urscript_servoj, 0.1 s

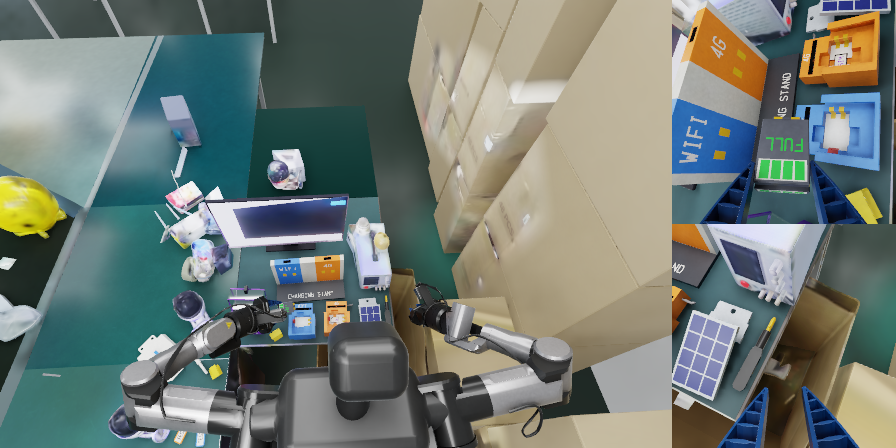R joints -30 -97 57 -128 142 -29 139, 362 -278 173, 52 25 -82, 43 -90 0, 26. L joints -27 91 -53 -117 -56 -12 7, 375 218 197, 47 -60 -65, -87 -17 -47, 41. Camera -94 36 1450, 55 -3 -83, -5 -100 0
servoj([-0.5323, -1.6945, 0.9971, -2.2397, 2.4742, -0.5003, 2.4315]) # right
rq_move(188) # right
servoj([-0.4739, 1.5919, -0.9334, -2.0366, -0.9696, -0.2176, 0.1202]) # left
rq_move(152) # left

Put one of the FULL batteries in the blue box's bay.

rq_move(190) # right
servoj([-0.8506, 1.4515, -1.1193, -1.8726, -1.1179, -0.5692, -0.2293]) # left
rq_move(199) # left
